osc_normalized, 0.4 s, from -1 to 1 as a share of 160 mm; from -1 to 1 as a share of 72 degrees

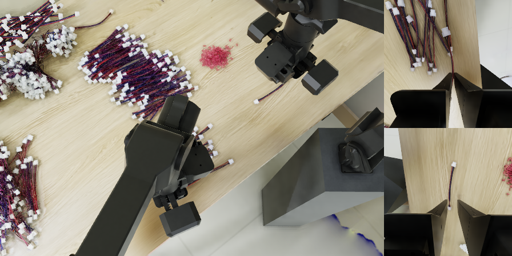R 227 -287 78, -3 1 -100, 100 8 -3, 15. L 174 52 68, -1 2 -100, -97 23 2, 2. Camera 35 94 796, 27 -20 -94, -60 -80 0

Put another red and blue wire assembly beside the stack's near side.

[0.000, 0.000, 0.000, 0.000, 0.000, 0.000, 0.64, 0.227, 0.678, -0.130, -0.007, -0.001, 0.102, 1.00]
